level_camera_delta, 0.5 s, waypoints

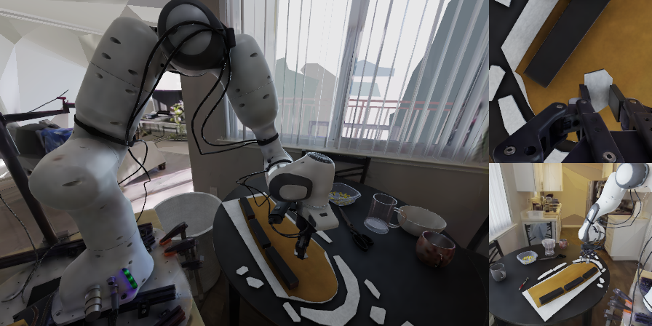R 194 531 491, -2 100 2, 50 0 86, 25. Camera 627, 0 39 92, 100 0 0

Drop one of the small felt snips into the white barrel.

R408489677499501498475
